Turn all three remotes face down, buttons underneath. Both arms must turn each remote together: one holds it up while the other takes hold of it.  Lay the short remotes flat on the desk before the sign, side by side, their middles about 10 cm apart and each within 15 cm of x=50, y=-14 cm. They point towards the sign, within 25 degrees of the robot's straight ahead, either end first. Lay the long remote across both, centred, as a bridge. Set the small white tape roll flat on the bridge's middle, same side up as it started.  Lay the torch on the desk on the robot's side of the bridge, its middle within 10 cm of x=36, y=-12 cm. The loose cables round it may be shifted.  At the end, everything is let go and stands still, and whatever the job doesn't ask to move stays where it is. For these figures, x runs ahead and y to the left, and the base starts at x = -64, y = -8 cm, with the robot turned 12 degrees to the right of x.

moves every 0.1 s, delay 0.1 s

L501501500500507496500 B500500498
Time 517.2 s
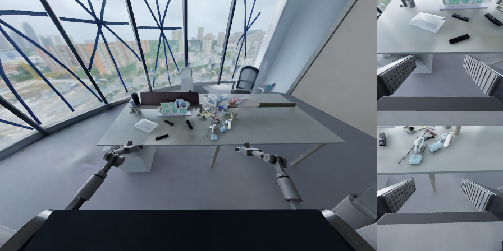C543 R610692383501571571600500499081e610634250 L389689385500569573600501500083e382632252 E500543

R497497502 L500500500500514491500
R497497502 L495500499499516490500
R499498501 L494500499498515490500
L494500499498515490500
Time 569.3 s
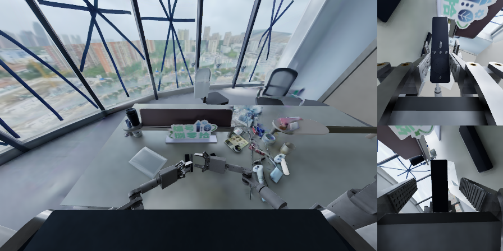C542 R507666344407516532500590456077e611629254 L503660331581525553501409541036e383627237 E500543

L501498502
L500499501
hold
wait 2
R498500500501500500460
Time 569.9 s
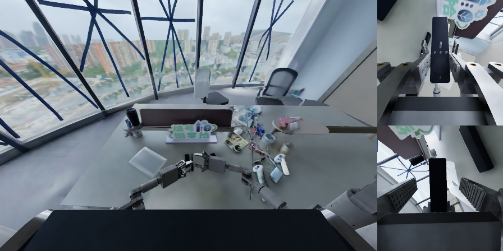C542 R507666344407516532500590456077e611629254 L504660332581525553501409541036e384627238 E500543

R496499500501500500460
R496499500500500500460
R498499500500500500460
R499499500500500500464
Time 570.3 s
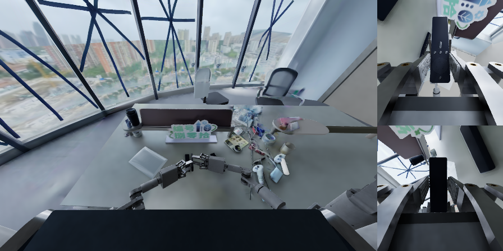C542 R506666345407516532500590457036e610629254 L504660332581525553500409542036e384627238 E500543

R499499500500500500465
R500500500500500500465
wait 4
L499499499500499500540
L497499498500499500540
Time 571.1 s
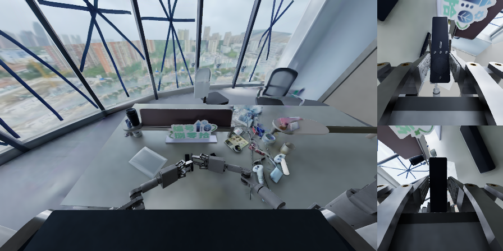C542 R505666345407516533500590457036e610629254 L504660332581525554500409542036e384627237 E500543

R505499499 L494496497500500500540
R511499499 L490495497500500500526
R512501501500500499490 L490493500499500500510
R512504503500499498490 L492493503
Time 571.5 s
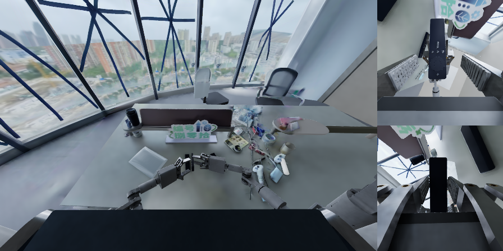C542 R508666345407516532501591458036e612629255 L501657331581525554500409542078e381627238 E500543

R511505505502498492490 L495491507496501500500
R510506507504497487490 L496491508492501500500
R509506507505495484490 L497490509492502500500
R508507508505495483490 L498491510491502500500
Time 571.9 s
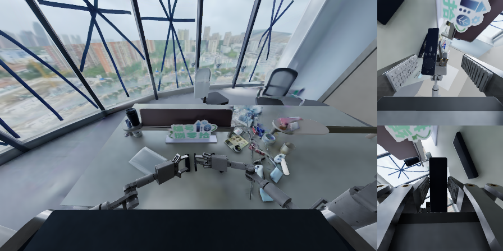C542 R512669346409530529518590461036e620626260 L499654335582529550501413550078e376626246 E500543

R507506509505495483490 L498491511491502500500
R506507508505495482490 L499490510491502500500
R506507509506495482490 L499491511491502500500
R505507510506495483490 L500491511492502500500
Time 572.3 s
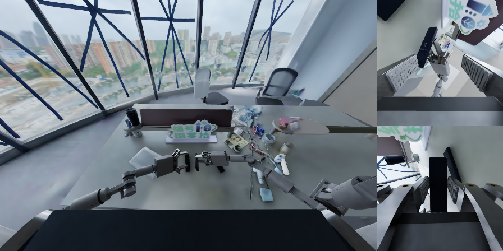C542 R516674350420554525546583470036e629620275 L499650339583537542502423563078e370624262 E500543

R504507510505495483490 L500491511492502501500
R504507510505495482490 L500491511491501500500
R503506511506495483490 L501491512491501500500
R502506510506495483490 L500492511491502500500
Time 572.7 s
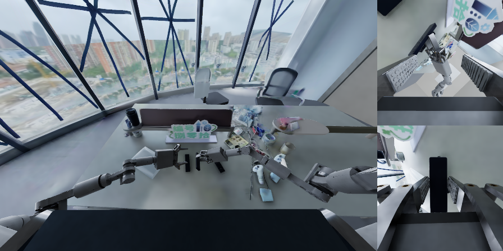C542 R518677354432570524566572478036e628617286 L499648343584542535504431572078e367620275 E500543

R502507509505495483490 L501491511491502500500
R501507510505495483490 L500492512491502500500
R501507509505496483490 L501492512491502500500
R500507509505495483490 L500492513491501501500e499483530
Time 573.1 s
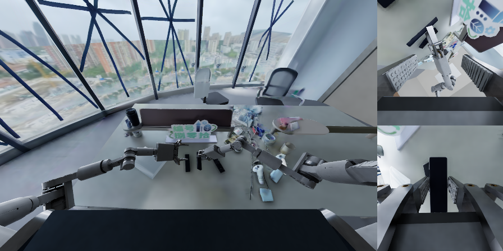C542 R520681357452584526584552487036e621614296 L499644347585546526507442581078e365613290 E500543

R499508508505495484490 L501492512491502501500e501483528
R499508508505495484490 L501492512491502500500
R500508507505495483490 L501491513492501500500
R499508507505496483490 L501492512491501500500
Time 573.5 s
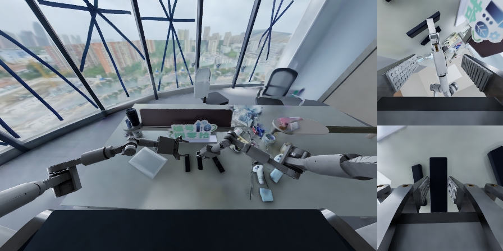C542 R521686360473592529596529497036e609612304 L500642352585550517509454588078e365606302 E500543

R498508505504496485490 L502492511491502500500
R498507504503496487490 L501493511493502500500
R498504503502497492490 L501495508496501500500
R498503502502498494490 L501496507497500500500
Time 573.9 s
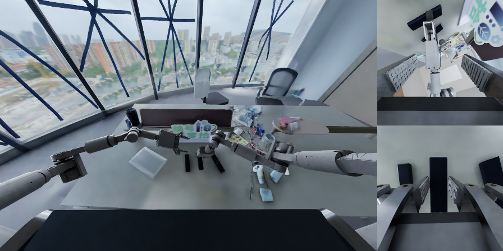C542 R521689362488594532599512503036e598610308 L500639356585551509511464592078e367600310 E500543

R500505503502498493490 L501496507
R499504502502498494490 L501496506498500500500
R499504502501499496490 L500498502
R499505502501499497490
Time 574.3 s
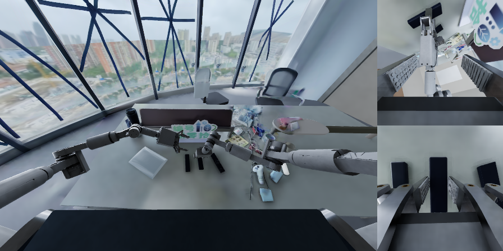C542 R522691363496594534600503505036e593609309 L501639357585552508512466593078e368598312 E500543

R500504501
R500504500
R500504501e498496504
R500504501e498496505
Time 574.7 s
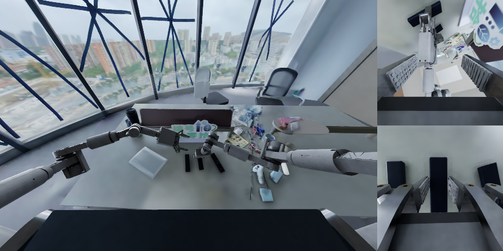C542 R522693363497594534600501506036e592609309 L501639357585552508512466593078e368598313 E500543

R500504502
R500504502
R500504501
R500502500
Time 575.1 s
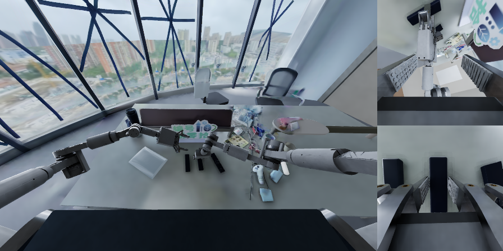C542 R522695364497594535600501506036e592608310 L501639357585552508512466593078e368598313 E500543

R501503500
R500504501
R500504501
R500504500
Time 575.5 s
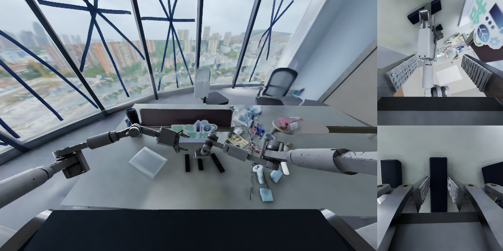C542 R522696364497594535600501506036e591609310 L501639357585552508512466593078e368598313 E500543

R500504500
R500504500
R500502500
Re498496504
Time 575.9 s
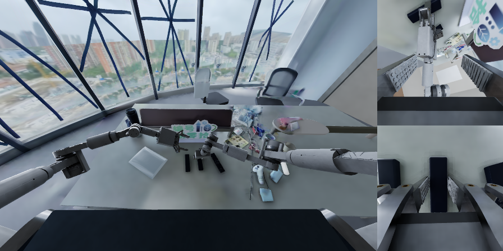C542 R522697364497594535600501506036e591609309 L501639357585552508512466593078e368598313 E500543

Re498496504
hold
hold
hold
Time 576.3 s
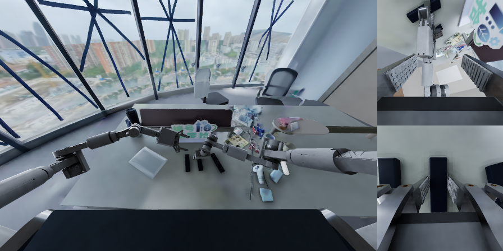C542 R521697364497594535600501506036e591608310 L501639357585552508512466593078e368598313 E500543

R500499500500500499540
R500497500500500499540
R501492500500500500540
R502487499500500500525
R502485499500500500510
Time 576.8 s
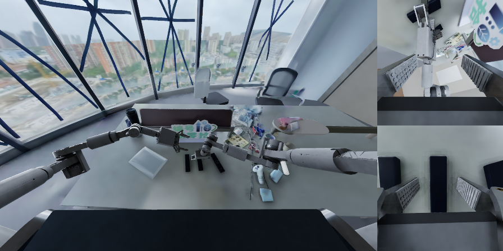C542 R522695363497594534600500506076e592608310 L501639357585552508512466593078e368598313 E500543

R502488500
R505490499
R508490497500499500500
R510489497501498500500
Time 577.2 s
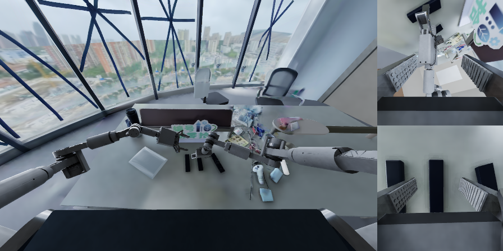C542 R523690363497594535600501507077e595607312 L501639357585552508512466593078e368598313 E500543

R509489497
R507492497
R509494497500498500500
R512495496501497500500
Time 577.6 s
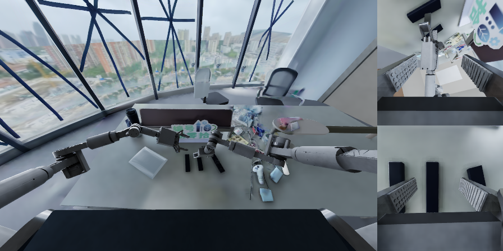C542 R527686362496593535600501509077e600606312 L501639357585552508512466593078e368598313 E500543

R514495496501497500500
R513495495
R513495495501498500500
R513495495501497500500
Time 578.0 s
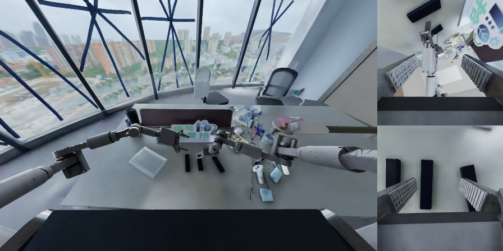C542 R532684360494593537599501513077e607605312 L501639357585552508512466593078e368598313 E500543

R509497496
R510499497500498499500
R512500495500497500500
R514500495501497500500
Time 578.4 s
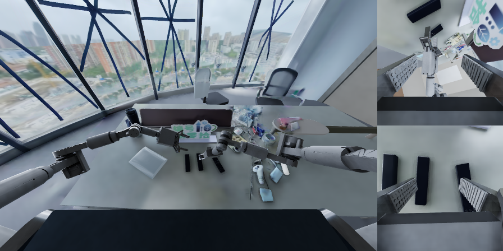C542 R537683358493593537599501516077e613605311 L501639357585552508512466593078e368598313 E500543

R514500495
R514500494501498500500
R514500494501497500500
R515500494500497499500
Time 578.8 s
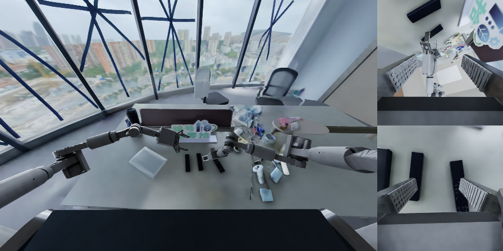C542 R542683355491592538598501520077e620604310 L501639357585552508512466593078e368598313 E500543

R509500497
R509502497501498500500
R511503496
R514505495500497500500
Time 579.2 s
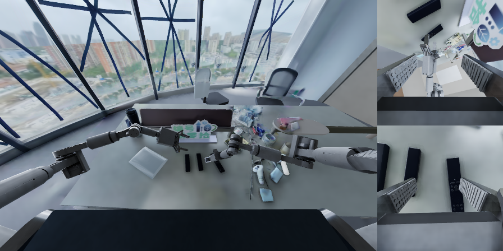C542 R546684354490592538597501522077e625603308 L501639357585552508512466593078e368598313 E500543

R513505495500497500500
R514505494501498499500
R513504494501497500500
R510503496e512492501
